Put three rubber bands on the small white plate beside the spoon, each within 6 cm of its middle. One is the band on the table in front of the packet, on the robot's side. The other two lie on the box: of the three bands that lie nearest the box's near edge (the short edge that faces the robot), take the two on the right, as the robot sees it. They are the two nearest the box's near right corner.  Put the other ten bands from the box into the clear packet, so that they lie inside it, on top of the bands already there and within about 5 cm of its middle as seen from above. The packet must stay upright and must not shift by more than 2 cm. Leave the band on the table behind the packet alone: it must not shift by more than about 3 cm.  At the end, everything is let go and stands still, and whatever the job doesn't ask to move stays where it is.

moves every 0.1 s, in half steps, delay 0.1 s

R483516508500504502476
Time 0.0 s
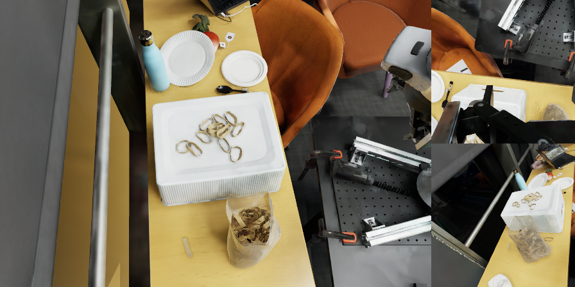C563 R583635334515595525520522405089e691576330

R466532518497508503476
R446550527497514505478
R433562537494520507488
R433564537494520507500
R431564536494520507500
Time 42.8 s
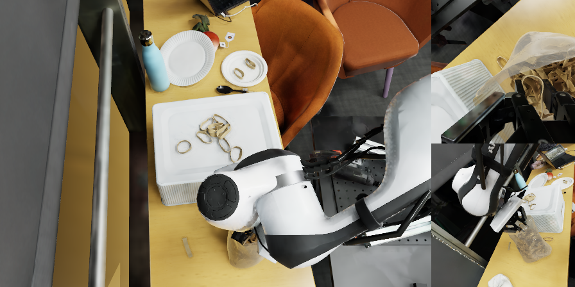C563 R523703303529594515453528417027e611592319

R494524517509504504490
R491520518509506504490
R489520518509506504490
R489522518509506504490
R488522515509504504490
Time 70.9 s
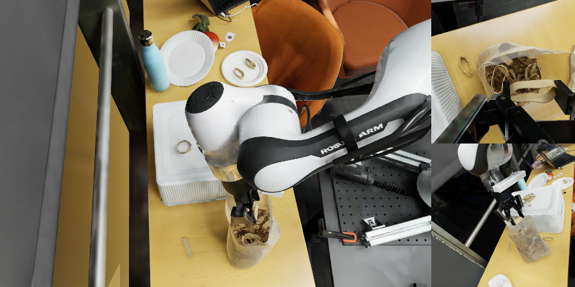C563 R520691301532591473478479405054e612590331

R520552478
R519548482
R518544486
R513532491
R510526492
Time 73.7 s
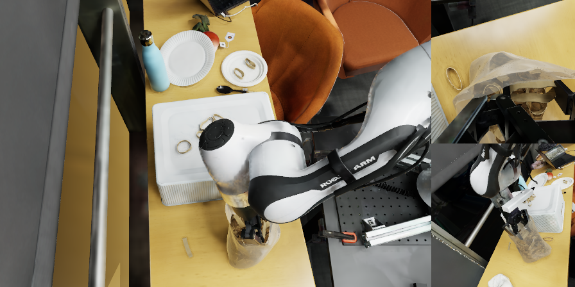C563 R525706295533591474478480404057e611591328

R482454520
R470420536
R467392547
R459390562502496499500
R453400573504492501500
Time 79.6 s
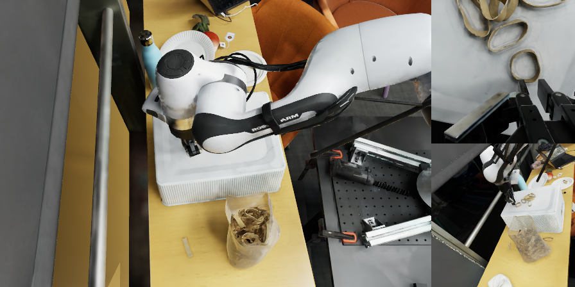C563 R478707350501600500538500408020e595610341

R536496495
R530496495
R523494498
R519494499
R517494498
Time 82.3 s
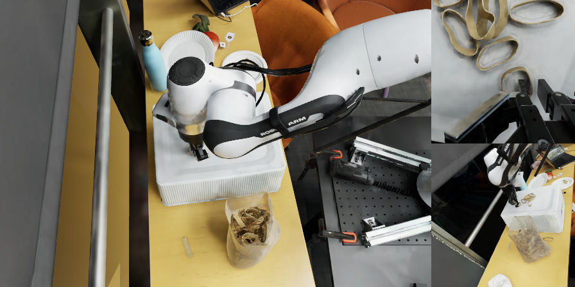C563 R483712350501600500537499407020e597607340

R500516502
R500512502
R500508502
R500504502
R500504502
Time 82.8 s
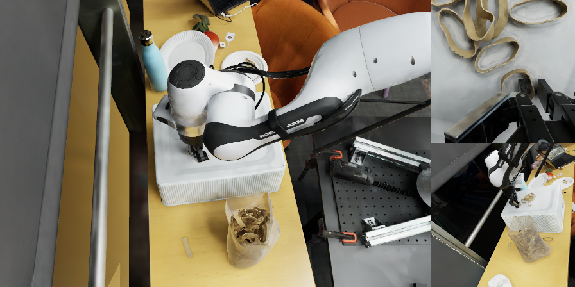C563 R483714350501600500537499407020e597608340

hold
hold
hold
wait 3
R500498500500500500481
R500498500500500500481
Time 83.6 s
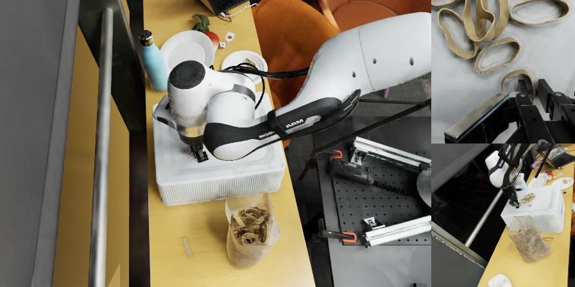C563 R483714350501600500537499407019e597608340

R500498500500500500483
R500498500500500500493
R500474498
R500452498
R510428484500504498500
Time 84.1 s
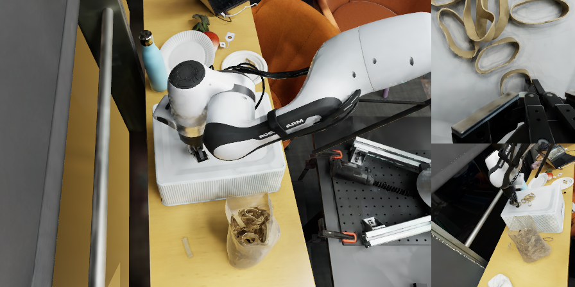C563 R483714350501600500537499407004e597607340

R524412471501508496496
R544414449500514492496
R559424432501520490496
R559446439501518490496
R568456435501518490496
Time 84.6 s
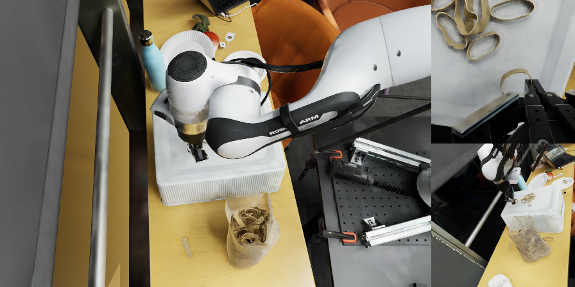C563 R484701344500600500530500405004e600602338

R574458436501520490496
R569464447501518490496
R572458444501520490496
R575454439501522490496
R567460447501518490496
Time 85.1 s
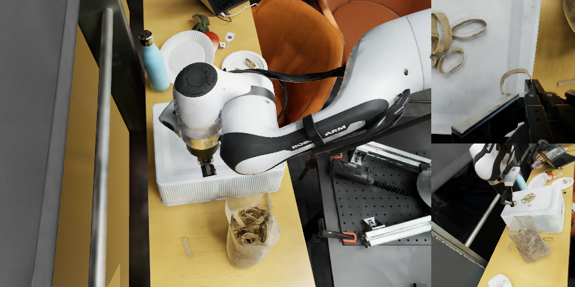C563 R491695332503600500519500402004e606596334

R571458440499520489496
R574458436499522489496
R568464445498518491496
R572466436498520491496
R576470429497522489496
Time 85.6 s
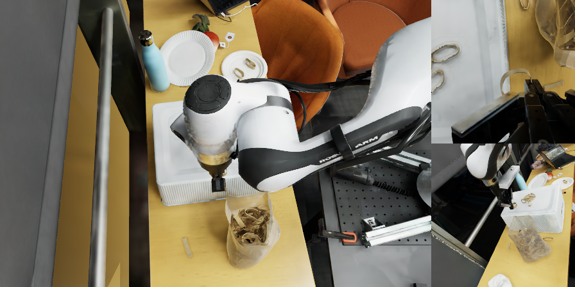C563 R499690322506600501507500400004e611591330

R572474438497520489496
R573480434496520491496
R576484430498522491496
R569488441498518491496
R571502442498518491496
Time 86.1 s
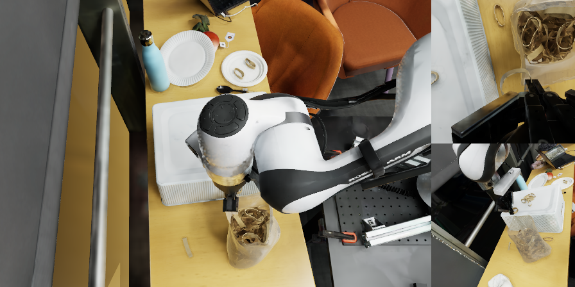C563 R507687310509600500494500400004e616587327

R572516444496520491496
R571542458496514493496
R563558471497510495496
R550552484497506497496
R542548490
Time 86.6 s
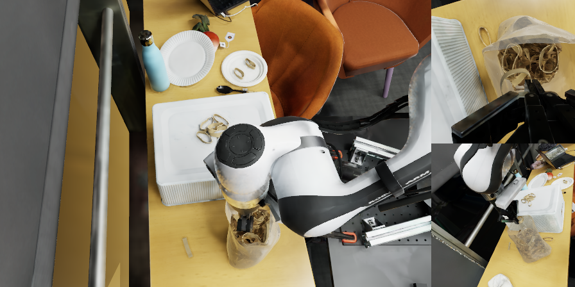C563 R517694302513599499487501401004e619585325

R535540492
R529536491
R527532490
R521520491
R517516490
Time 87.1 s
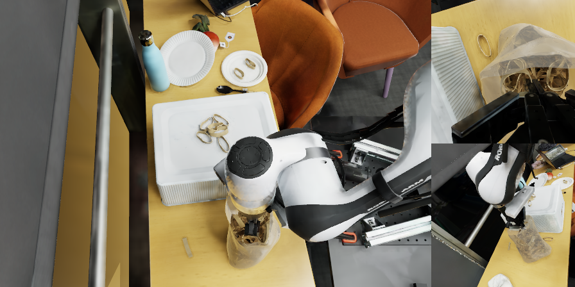C563 R521703303513599499486501401004e619585325

R515514489
R515514489
R516516487
R514516487
R514516487
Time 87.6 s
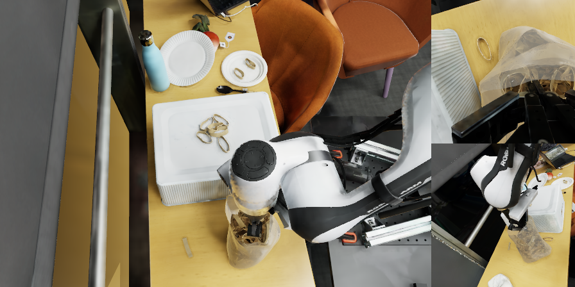C563 R523707303513599499486501401004e619585325

R511512488
R509508488
R507504487
R505502487
R505502487
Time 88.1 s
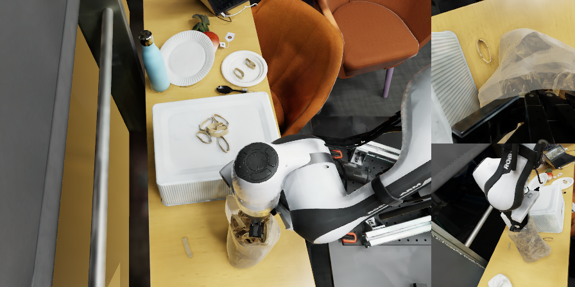C563 R524708303513599499486501401004e619585325

R502500490
R501500494
hold
hold
hold
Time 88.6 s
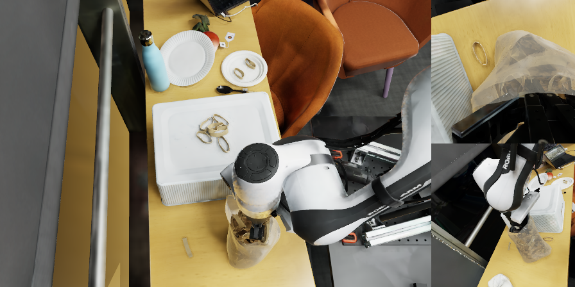C563 R524709301513599497485499401004e619585325

hold
R500500502500500500514
R500500502500500500508
R494476500500500500507
R485452500
R475416502
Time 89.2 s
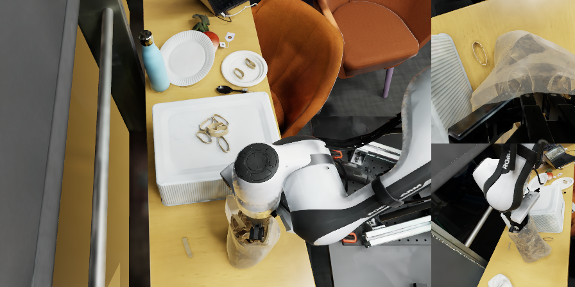C563 R524708301513599497485499401012e619585325

R470386503
R470380513
R469386525
R472416553502510499500
R472444576502520499500
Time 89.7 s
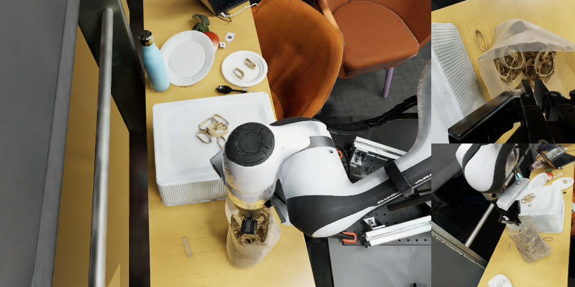C563 R517691302511599497484499401012e621584326

R483470566503518497500
R486484573503522497500
R485492575503524497500
R482496580503526497500
R477502589502528499500
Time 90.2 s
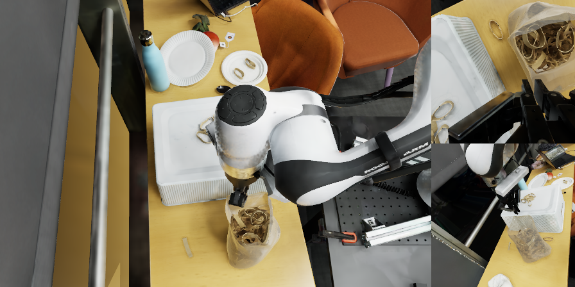C563 R513687315508600497471500404012e621584329

R472510592502528500500
R469514589502528500500
R465520588501528502500
R463524588501530502500
R462524585501528502500
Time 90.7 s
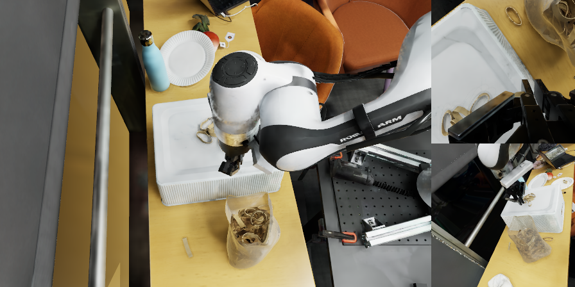C563 R510689332507600497454501411012e620585332

R461526587501528502500
R461526589501528502500
R461524587501528502500
R461524589503530503500
R459524589503530503500
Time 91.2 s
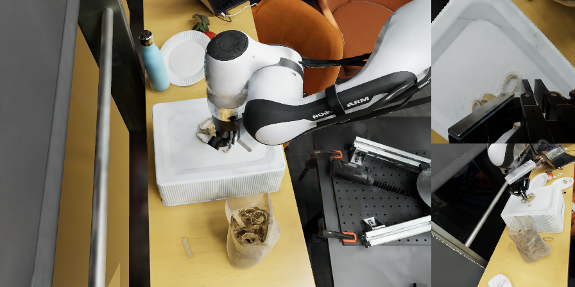C563 R505694349504600497439501421012e615588336

R461522581501526502500
R463524571501524502500
R468522560501520502500
R471520550501516502500
R476516539501514502500
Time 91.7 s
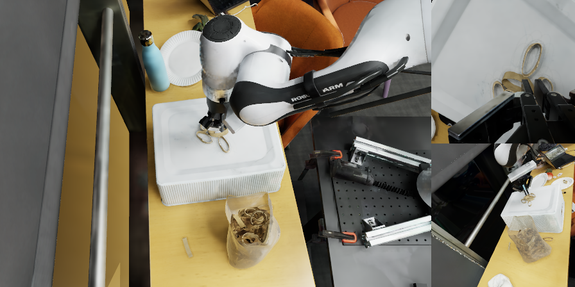C563 R501698363502600498427500431012e611592339

R479510526502510500500
R483512518500508500500
R484514514500508500500
R486518515500508500500
R488520515502508500500
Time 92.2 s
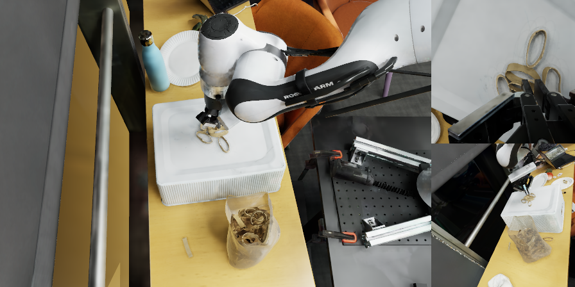C563 R499701366501600498423500436012e609594340

R488520515502508500500
R488520514502508500500
R491516512
R491510510
R492504508
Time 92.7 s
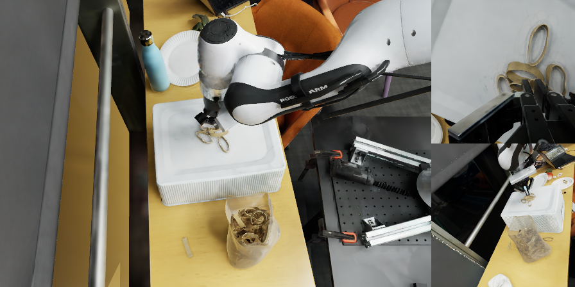C563 R498704368500600499420500439012e607595340

R492502508
R492500506
R494500507
R494500507
R495502505
R497502503
